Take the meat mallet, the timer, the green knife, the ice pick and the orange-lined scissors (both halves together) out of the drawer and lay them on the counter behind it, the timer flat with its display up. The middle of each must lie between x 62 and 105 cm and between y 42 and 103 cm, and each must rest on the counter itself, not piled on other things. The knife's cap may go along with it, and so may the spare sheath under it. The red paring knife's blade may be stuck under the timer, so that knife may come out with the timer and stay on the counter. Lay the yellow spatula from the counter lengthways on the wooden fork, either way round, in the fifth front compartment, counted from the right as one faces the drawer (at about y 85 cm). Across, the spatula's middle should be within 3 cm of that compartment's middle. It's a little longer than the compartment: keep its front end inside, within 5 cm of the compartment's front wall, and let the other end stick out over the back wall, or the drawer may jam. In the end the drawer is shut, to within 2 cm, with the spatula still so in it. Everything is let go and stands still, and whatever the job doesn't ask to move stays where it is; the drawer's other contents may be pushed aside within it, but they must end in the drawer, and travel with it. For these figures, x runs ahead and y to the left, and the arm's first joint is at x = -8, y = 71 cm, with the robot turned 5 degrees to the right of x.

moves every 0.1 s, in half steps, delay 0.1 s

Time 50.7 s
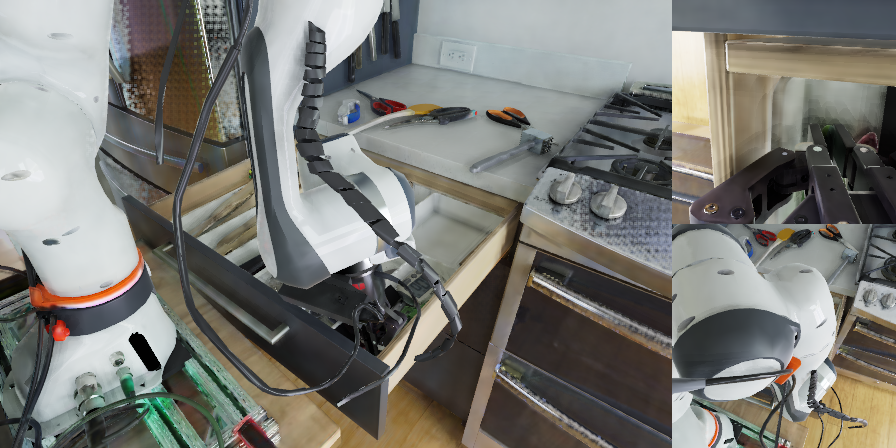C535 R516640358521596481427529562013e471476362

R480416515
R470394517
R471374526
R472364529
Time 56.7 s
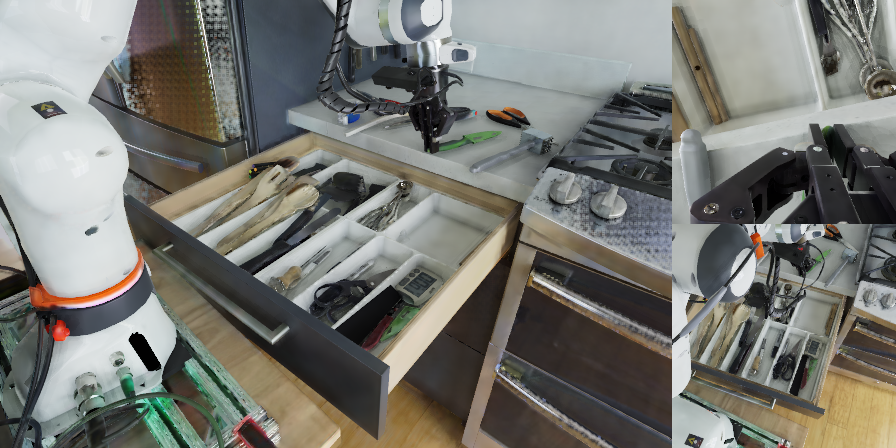C535 R552601463511599487450517585013e465487396

R499496497
R499496497
R499496497
R499496497498500499517
R499496497498500499517
R499498497498500499517
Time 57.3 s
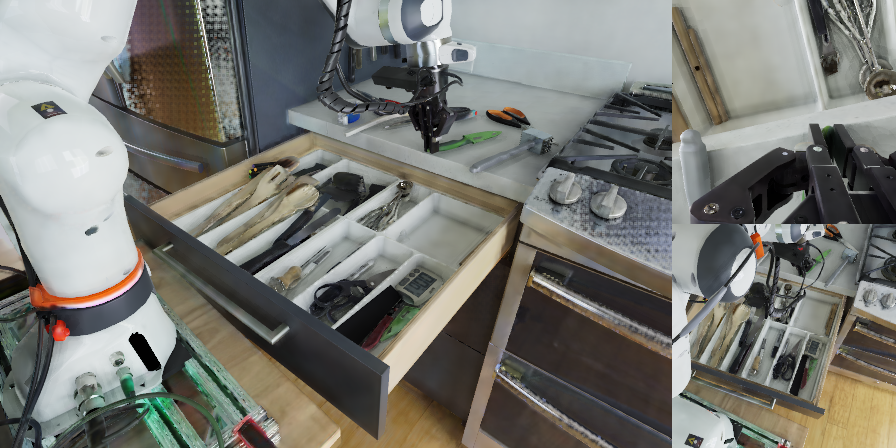C535 R552601463512599487450517585017e465487396

R499498497498500499508
R498498495
R500498496
R500498496
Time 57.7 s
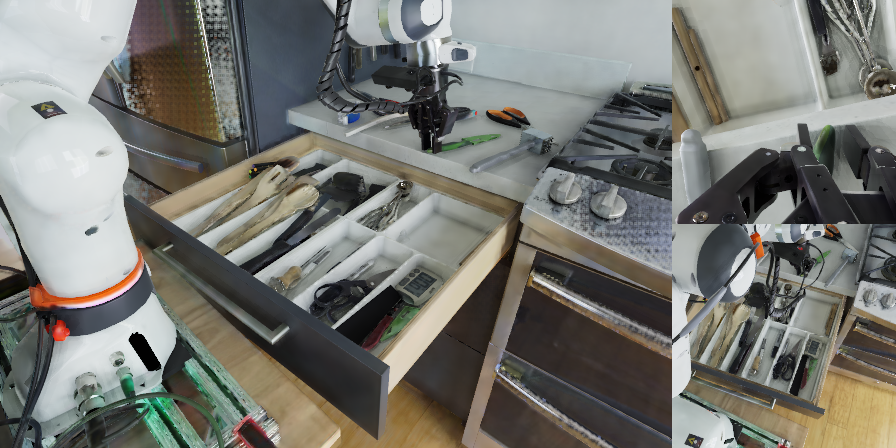C535 R552601463511599487450517585030e465487396

hold
hold
hold
hold
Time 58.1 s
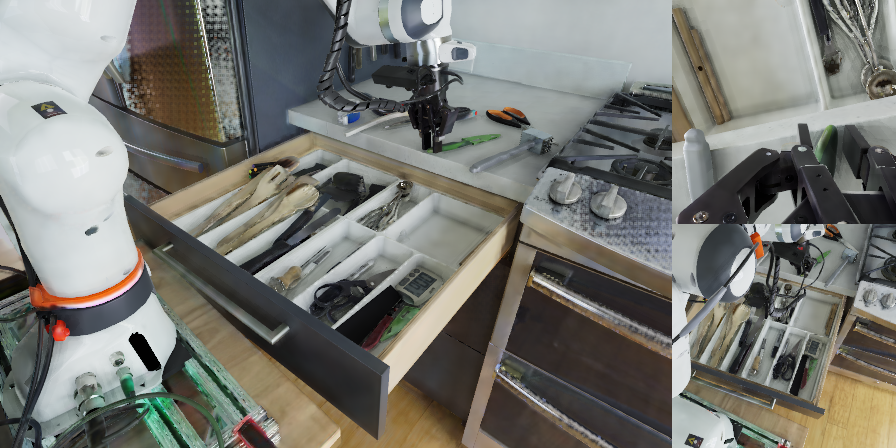C535 R552600462512598487450517585030e465486396

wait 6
R492458494500500500486
R483416488500500500486
R462412472503490503489
R441426456506482505500
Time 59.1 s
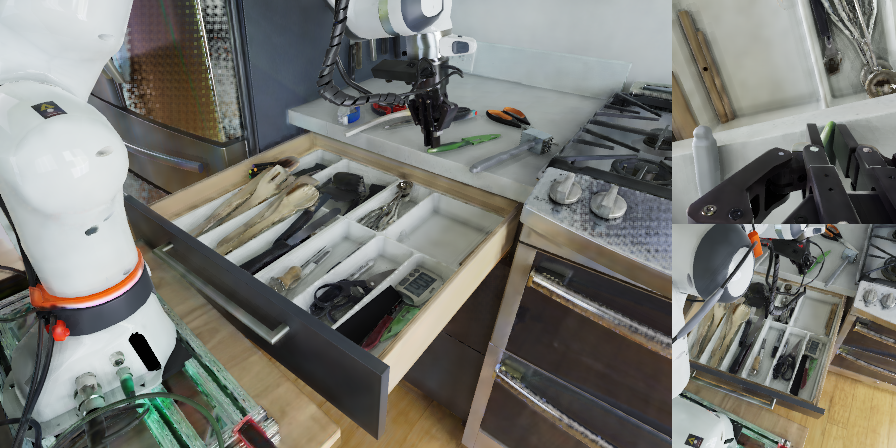C535 R552595462512598486451518585016e463484394

R425452442507474508500
R414480433508470510500
R414494433511470509500
R415500435516470509500
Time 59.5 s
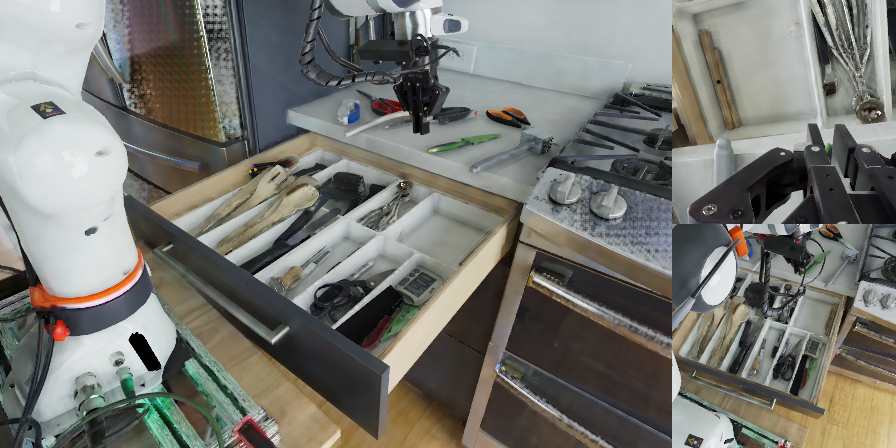C535 R544587456510599487443517581015e457476387

R415500435516470509500
R414498437517470510500
R416494438518472508500
R420496439519472506500
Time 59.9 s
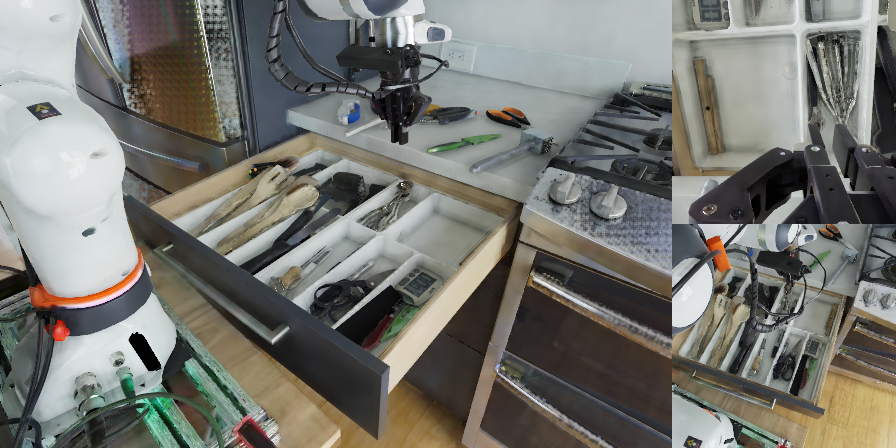C535 R530588445506599492431510572015e448468377

R422498440517472506500
R422502440517470506500
R424508444516476503500
R426512445515484500500
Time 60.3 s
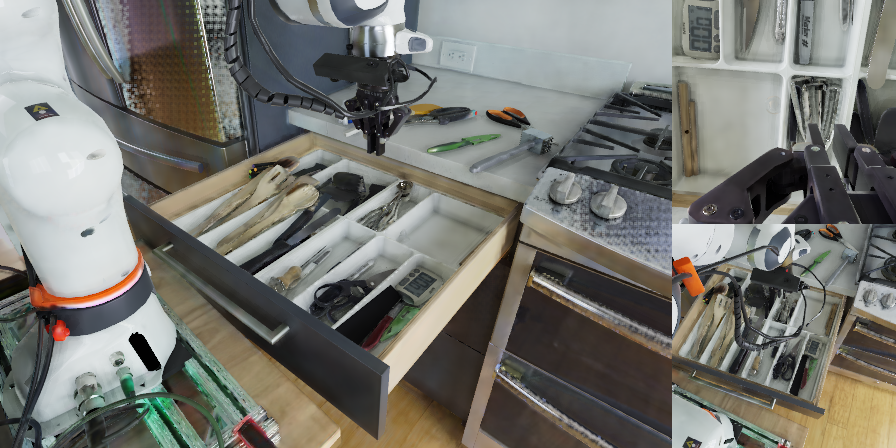C535 R518589435501600496422504562015e440464369

R428514445513488499500
R432518447512492499500
R435520451512496497500
R436522451511496496500
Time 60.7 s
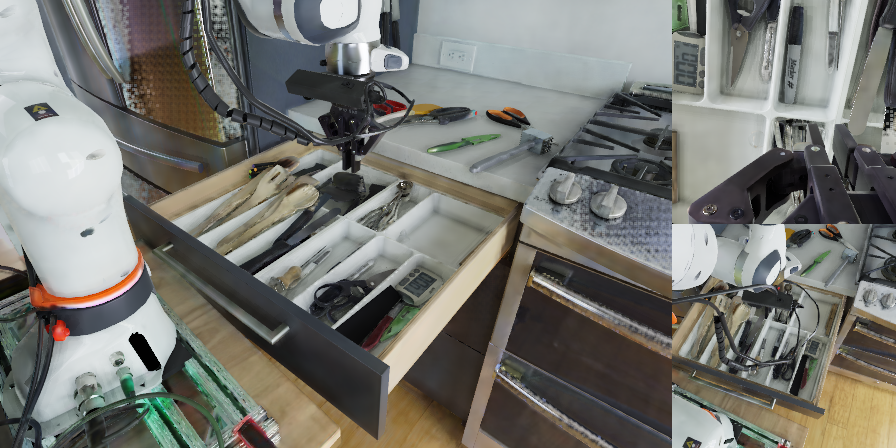C535 R507592427499600497419501558015e433462362

R437528454511498496500
R439530455511498496500
R443534457511498494500
R452544465511498494500
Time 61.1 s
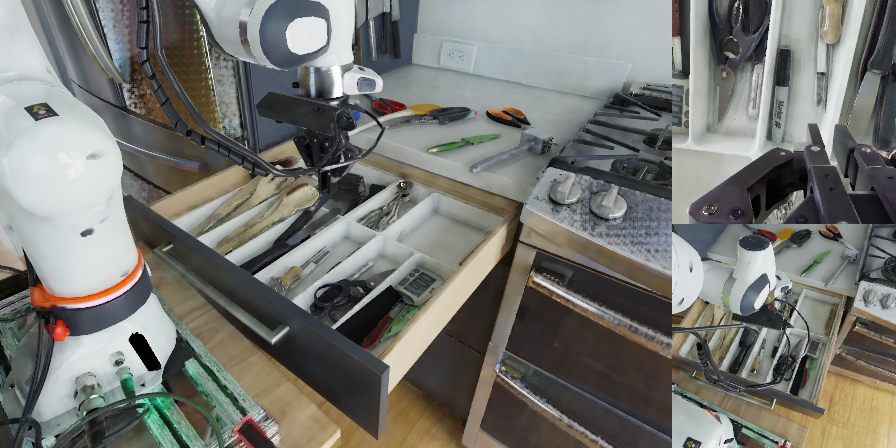C535 R495599417499600497418501558015e427461356

R460554473511498494500
R468556479511500496500
R482542492509500495500
R498542504509500495500
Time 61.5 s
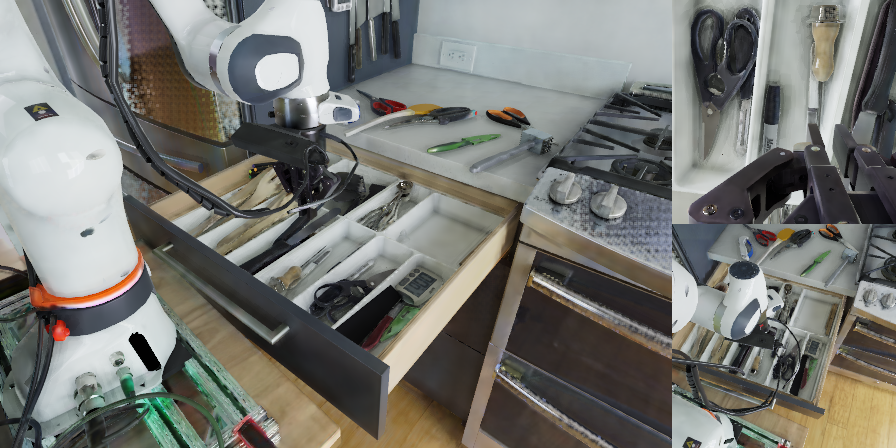C535 R487607410500600498418501557015e425461355

R509540513509500495500
R514540517508500497500
R516538518507500499500
R518534519505500498500
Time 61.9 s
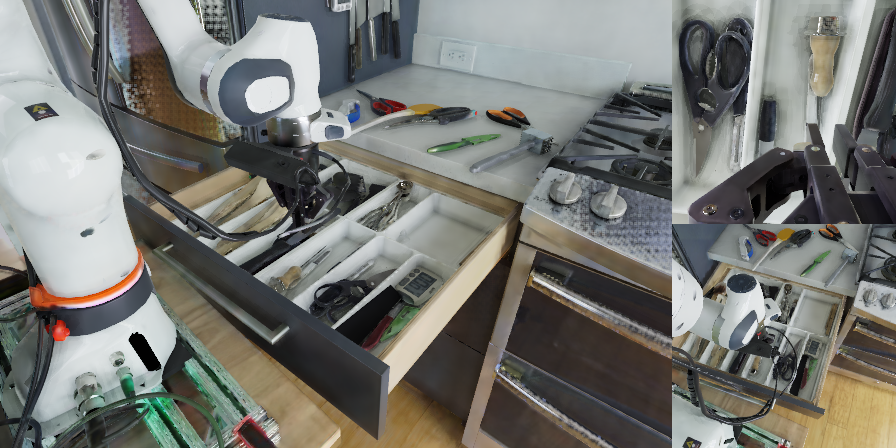C535 R484614408500600499418501558015e429461358

R519528522506498496500
R519524522506498496500
R521520522506498496500
R519520522506498496500
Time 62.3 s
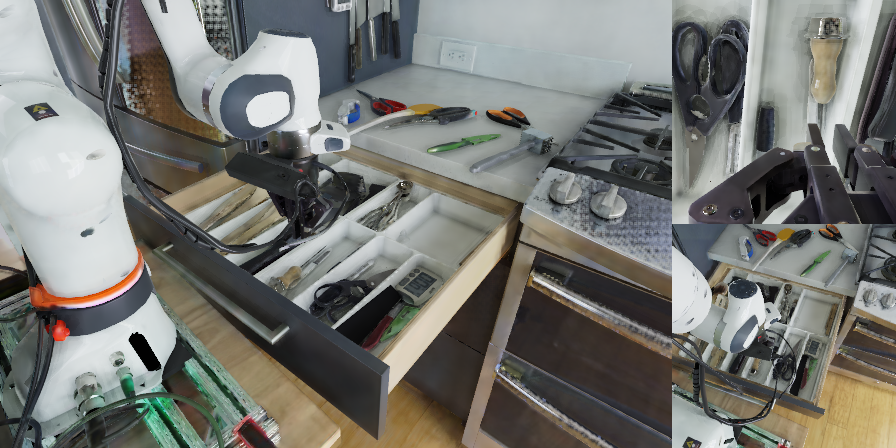C535 R484618408500600499418500558015e433462362

R521518522506498496500
R521512522506500496500
R521506521506500496500
R523502522506500496500
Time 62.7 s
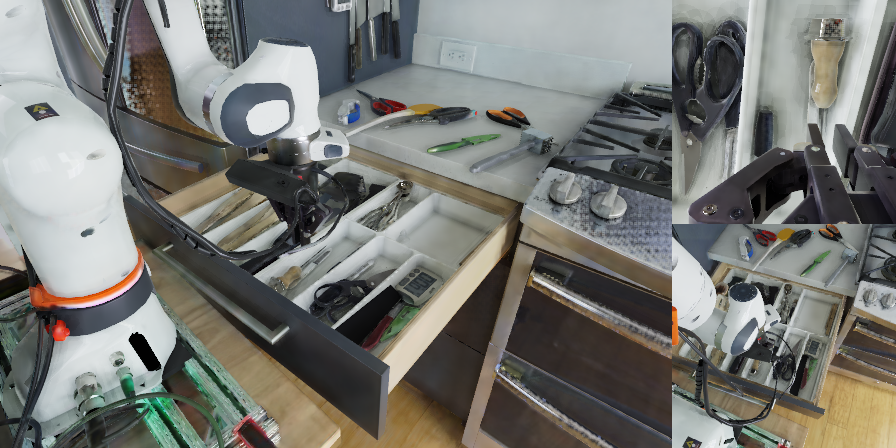C535 R483621408500600499418500557015e435462365

R522500523508500497500
R522498523508500497500
R522498523506498496500
R520498518
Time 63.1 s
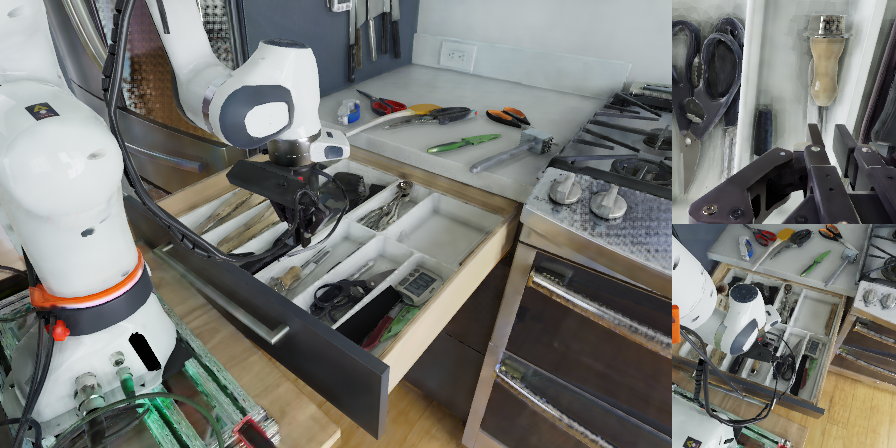C535 R484621408500600501418500558015e436462365

R516500514
R510502507
R505502502
hold
